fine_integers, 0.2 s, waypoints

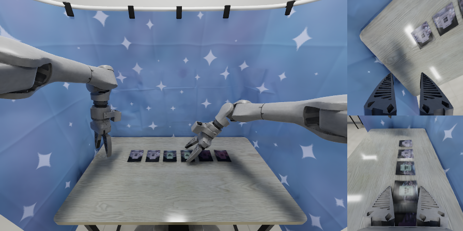R 418 -64 28, 1 56 -83, 100 -1 0, 96. L 361 384 113, -20 14 -97, -57 -82 0, 95. Base. Camera -120 23 597, 87 -1 -50, -1 -100 0
41787,-6395,2850,-18941,-18672,-5829,9570,36116,38386,11333,-29081,9158,3592,9497,0,0,0

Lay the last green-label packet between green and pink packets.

41634,-7226,6505,-18912,-18664,-5762,9674,36117,38394,11333,-29066,9160,3590,9698,-7,-9,-4
